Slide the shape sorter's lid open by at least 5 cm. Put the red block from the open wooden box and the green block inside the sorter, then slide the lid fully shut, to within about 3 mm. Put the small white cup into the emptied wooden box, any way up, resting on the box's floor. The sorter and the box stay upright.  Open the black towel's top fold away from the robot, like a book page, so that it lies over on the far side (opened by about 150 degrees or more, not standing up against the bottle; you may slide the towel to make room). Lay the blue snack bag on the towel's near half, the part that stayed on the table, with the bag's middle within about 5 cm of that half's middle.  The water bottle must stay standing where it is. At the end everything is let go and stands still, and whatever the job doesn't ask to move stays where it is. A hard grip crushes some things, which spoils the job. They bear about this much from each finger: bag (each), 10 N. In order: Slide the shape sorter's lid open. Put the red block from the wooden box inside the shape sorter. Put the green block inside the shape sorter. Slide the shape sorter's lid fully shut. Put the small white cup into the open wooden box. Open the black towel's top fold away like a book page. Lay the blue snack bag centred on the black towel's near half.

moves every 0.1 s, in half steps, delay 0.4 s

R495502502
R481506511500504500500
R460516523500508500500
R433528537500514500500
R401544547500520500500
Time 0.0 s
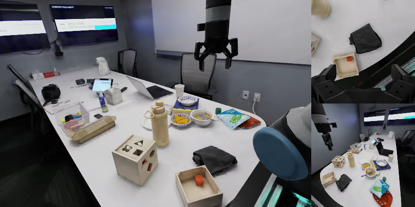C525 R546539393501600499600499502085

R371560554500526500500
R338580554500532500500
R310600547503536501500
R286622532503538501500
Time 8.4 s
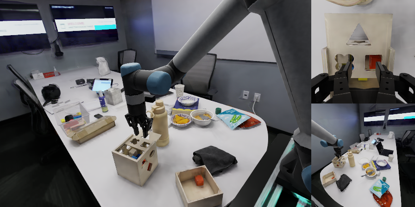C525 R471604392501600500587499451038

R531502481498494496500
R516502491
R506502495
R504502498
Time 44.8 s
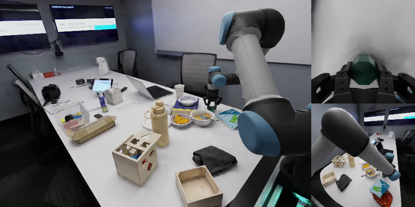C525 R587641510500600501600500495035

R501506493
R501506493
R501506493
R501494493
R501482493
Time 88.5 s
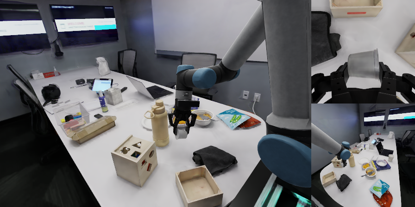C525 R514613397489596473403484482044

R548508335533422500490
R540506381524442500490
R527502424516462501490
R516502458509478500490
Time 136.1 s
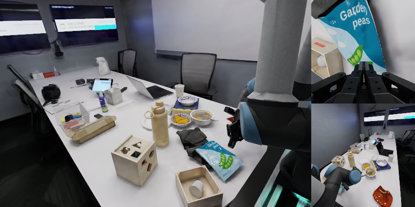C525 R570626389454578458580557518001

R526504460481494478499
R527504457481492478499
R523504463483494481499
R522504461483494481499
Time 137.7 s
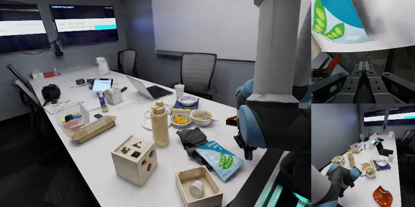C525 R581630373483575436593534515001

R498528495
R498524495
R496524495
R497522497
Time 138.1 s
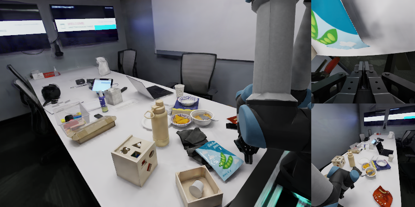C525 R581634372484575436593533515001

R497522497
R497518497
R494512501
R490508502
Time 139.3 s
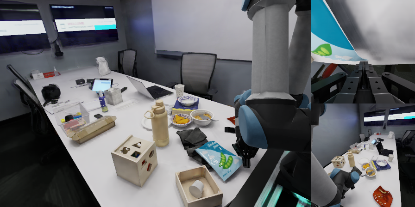C525 R580640373484575436593533515001

R494504501
R495506498
R497508497
R497508497
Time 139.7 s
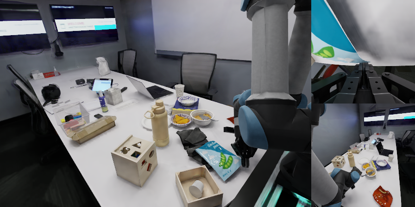C525 R579640374484575436593533515001

R497508497
R497508499
R497508499
R497510499
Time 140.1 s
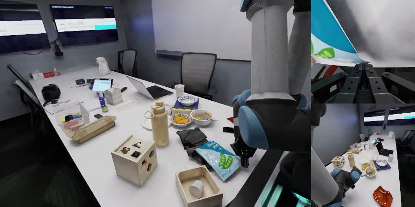C525 R579640374484575435593534515001

R497508499
R498506496
R498504496
R498502496
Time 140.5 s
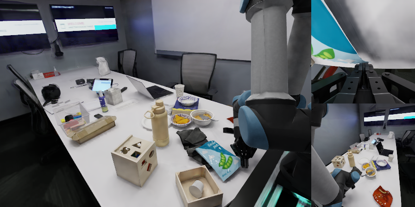C525 R579641374484575435593534515001

R498502496
R498502496
R498502496
hold
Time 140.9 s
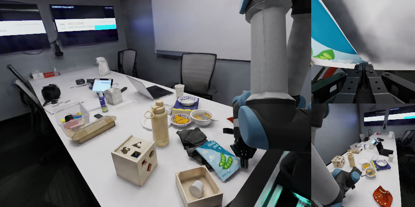C525 R579642374484575435593534515001

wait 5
R494500505
R487502510
R482502513
R477502517
R477502517
R477502517
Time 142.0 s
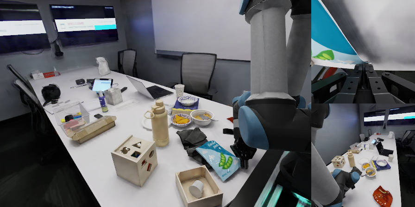C525 R578642374483574435593534515001

R478502514
R480502514
R482500513
R482500513
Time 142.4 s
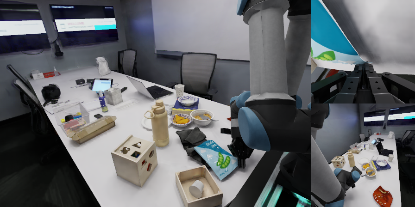C525 R576642375483574435593534515001

R483500512
R485500511
R487500510
R489500509
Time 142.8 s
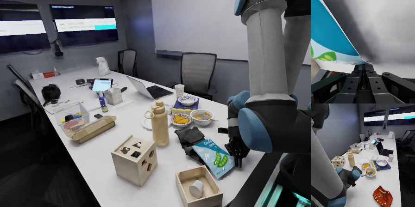C525 R573642377483574435593534515001

R491500509
R491500509
R493500508
R493500508
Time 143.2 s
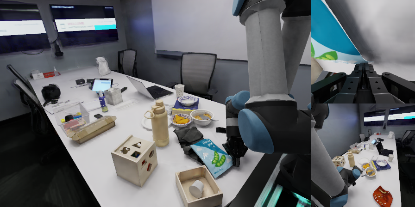C525 R572642378483574435593534515001

R494502505
R494502505
R494500505
R492500506
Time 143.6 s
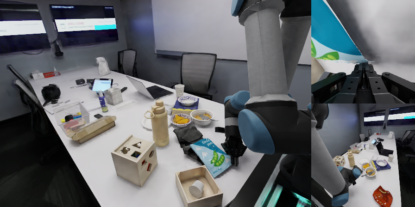C525 R571642379483574435593534515001

R493500508
R493500508
R494500507
R494500505
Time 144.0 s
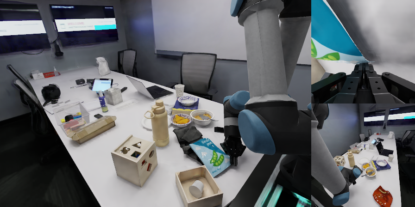C525 R570642379483574435593534515001

R494500505
R495500504
R497500503
hold
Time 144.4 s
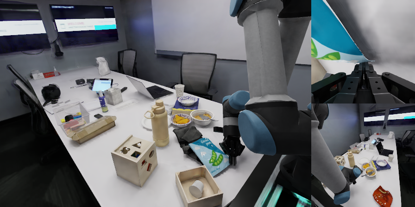C525 R569642380483574435593534515001

hold
hold
R509494496
R517490488
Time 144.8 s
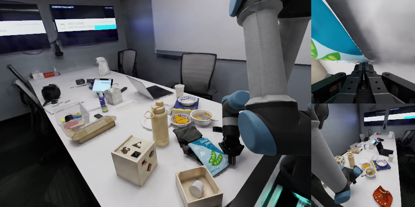C525 R568642380483574435593534515001

R520488486
R514478487502510504514
R504470489504518509513
R499472492504518509513
R493472494504526514527
R488476497506530517516
R484480499506534519528
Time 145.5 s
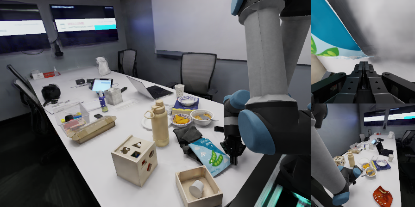C525 R570641379482574435593534514001

R480484500507538521528
R478488501507538521530
R477492504507538521528
R482494504506530517516
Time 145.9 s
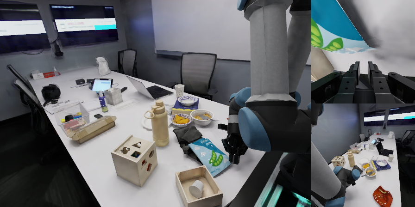C525 R569638378472574439592539505020

R483496506507528515528
R485500505506524513517
R485502505506522513515
R486502504505520511514
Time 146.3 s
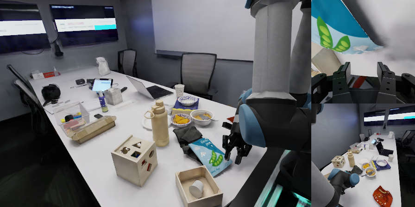C525 R566637378457572446588547492048

R488502503505518511516
R488502503502516510514
R490504502501514508514
R490504502501512508514
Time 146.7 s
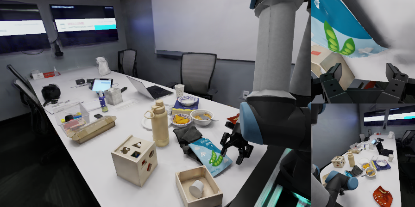C525 R564636379447571453584552484070

R492504501502512505500
R493504503502510505500
R493502503502510505500
R495502502502508505500
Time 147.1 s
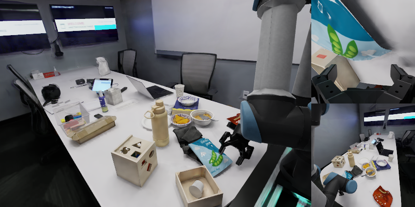C525 R563637379441569458580556479084

R496502502502510505500
R497504503502512505500
R499504503503512507500
R500506504503514507500
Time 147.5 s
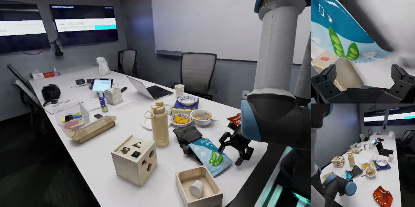C525 R562637380438568461578558476085

R502506504503514507500
R502506504501514508500
R501504502502510505500
R501502502502506504500
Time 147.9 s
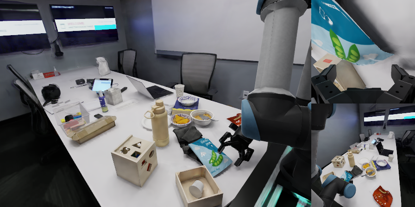C525 R562638380434566464575560473085

hold
hold
hold
hold
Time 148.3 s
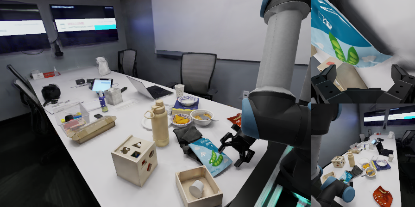C525 R562638381431565468572562469085

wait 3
R493502499
R487504500
R479504498
R475506498
R475504503
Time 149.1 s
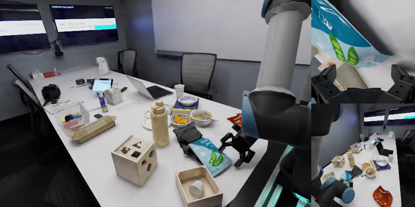C525 R562638381430564469571563469085

R476504506
R480496509
R483492510
R485484511
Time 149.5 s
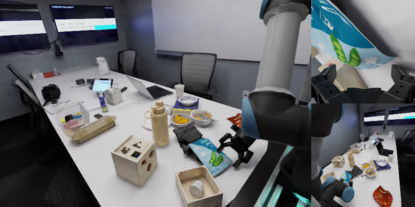C525 R560639381430565470571563469085

R485476511
R486470513
R484466514
R483466516
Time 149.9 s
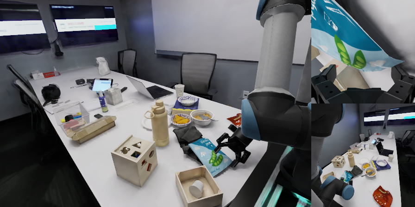C525 R557639381430564469571563469085

R480468518
R478470519
R474474521
R480480518
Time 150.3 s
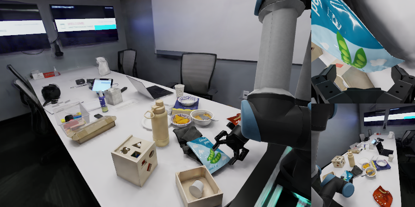C525 R555636382430564469571563469085

R482486515
R488490512
R491494509
R493494508
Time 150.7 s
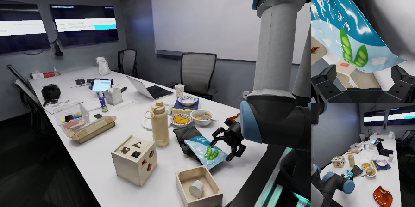C525 R553632384430564469571563469085

R493496508
R494496507
R494496507
R496496506
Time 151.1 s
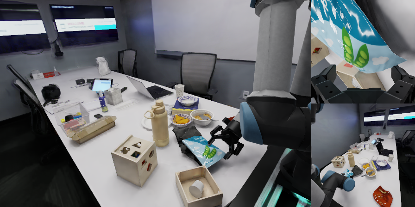C525 R551631386430564469571563469085

R496496506
R498498505
R500498504
R500498504
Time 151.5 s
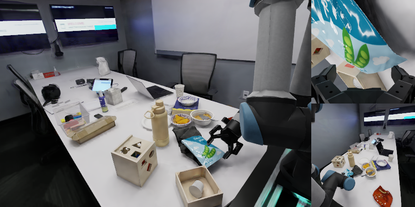C525 R550630386430564469571563469085

hold
hold
hold
hold
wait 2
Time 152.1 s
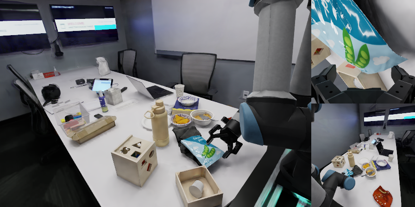C525 R550630386430564469571563469085

hold
hold
hold
R505490502
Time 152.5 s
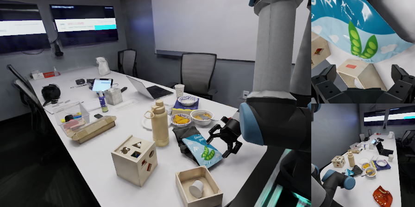C525 R550630387430564469571563469085

R510480507
R513470509
R517466512
R517462514
R518460516
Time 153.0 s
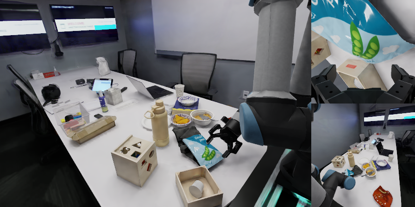C525 R550630387430564469571563469085

R518458516
R518460516
R520458515
R520458515
